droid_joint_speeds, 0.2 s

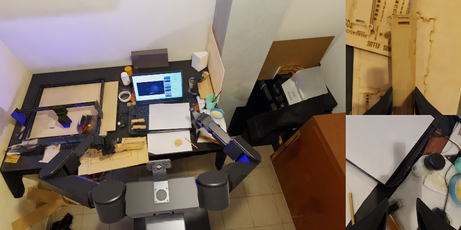R joints -39 43 48 -93 -44 -2 64, 515 -238 136, 51 14 -85, 54 -82 19, 34. L joints 54 -58 -78 80 45 -49 -39, 392 323 61, 5 -27 -96, -98 -20 0, 25. Camera -161 -49 1335, 52 -3 -85, -9 -100 -3

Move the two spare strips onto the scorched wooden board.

[-0.06, -0.11, 0.20, 0.05, -0.04, 0.15, 0.30, 0.66, -0.29, -0.07, 0.29, -0.31, -0.30, -0.19, 0.33, 1.00]
